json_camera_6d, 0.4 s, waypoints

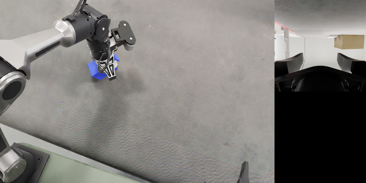R 287 181 621, 21 -79 58, -98 -20 8, 86. L -93 -82 832, 4 34 94, -37 -87 33, 46. Camera 793, 0 -39 -92
{"right": {"position": [0.287, 0.181, 0.621], "rotation": [-0.047, 0.580, 0.813, -0.977, -0.197, 0.085], "gripper": 0.086}, "left": {"position": [-0.093, -0.082, 0.832], "rotation": [-0.929, 0.359, -0.090, -0.368, -0.870, 0.326], "gripper": 0.046}}

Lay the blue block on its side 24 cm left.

{"right": {"position": [0.287, 0.181, 0.621], "rotation": [-0.047, 0.580, 0.813, -0.977, -0.198, 0.085], "gripper": 0.086}, "left": {"position": [-0.105, -0.070, 0.828], "rotation": [-0.929, 0.334, -0.162, -0.370, -0.855, 0.363], "gripper": 0.000}}
